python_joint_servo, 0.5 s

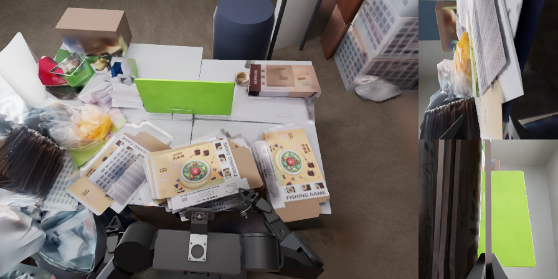R joints 1 41 37 -83 54 -29 -28, 358 -188 125, 61 79 -2, 0 3 100, 4. L joints -42 -34 -2 82 -49 36 -8, 185 463 52, 94 24 -24, -23 -6 -97, 33. Camera -101 -35 1410, 51 2 -86, 5 -100 1
right.servo_j([0.010, 0.723, 0.638, -1.445, 0.944, -0.506, -0.481])
right.gripper.move(0.004)
left.servo_j([-0.729, -0.598, -0.035, 1.430, -0.858, 0.628, -0.138])
left.gripper.move(0.033)

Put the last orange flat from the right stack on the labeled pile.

right.servo_j([-0.035, 0.687, 0.658, -1.419, 0.931, -0.502, -0.529])
right.gripper.move(0.000)
left.gripper.move(0.034)
